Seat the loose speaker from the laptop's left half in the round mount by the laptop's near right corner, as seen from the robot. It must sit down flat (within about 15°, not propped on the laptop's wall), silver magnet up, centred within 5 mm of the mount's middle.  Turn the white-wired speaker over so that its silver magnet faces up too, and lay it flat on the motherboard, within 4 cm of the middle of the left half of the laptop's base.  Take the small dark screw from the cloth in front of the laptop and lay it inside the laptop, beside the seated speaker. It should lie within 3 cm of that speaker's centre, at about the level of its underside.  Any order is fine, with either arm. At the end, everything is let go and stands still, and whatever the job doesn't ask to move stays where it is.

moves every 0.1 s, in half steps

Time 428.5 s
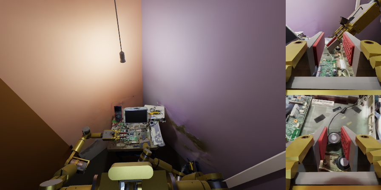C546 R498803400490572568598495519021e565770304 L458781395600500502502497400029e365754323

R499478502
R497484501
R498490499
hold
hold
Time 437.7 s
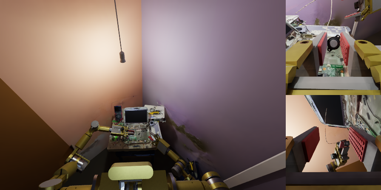C546 R513777393434511574478591466047e609775260 L476783401596528501503493400021e367749329

R554494486 L462526518523510562500
R534496491 L462526516523512562500e490440544
R515500496 L462524516524512560500e509440545
R503502497 L466522518522512560500
L467524516521512557500
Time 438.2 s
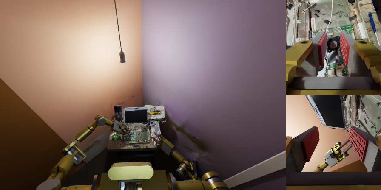C546 R522777391434512574478591466048e620771260 L465790405565576504492512401021e364732341

L471522518521510553500
L479526513514508539500e549490517
L488526508509506526500e549514504
L497528501504502511500
L502526501
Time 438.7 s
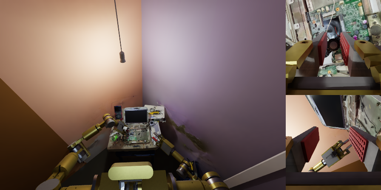C546 R522777391434512574478591466048e620771260 L461797408539591511481520404021e375729345

L501520498
Re510498507 L499514497e517526490
Re510498507 L500506500e517522490
L505502498
hold
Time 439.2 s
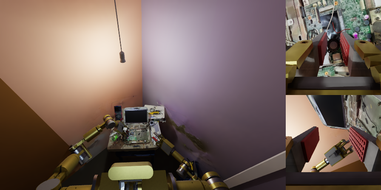C546 R522776391434511574478592467048e621771260 L460801408538592511481519404021e376733343

hold
hold
hold
hold
hold
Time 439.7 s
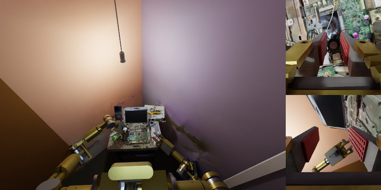C546 R522776391434511574478591466048e621771260 L460801408538592511481519404021e376733343

L501502498
L503504499
L505506498
L507508494
L505510493e513520490
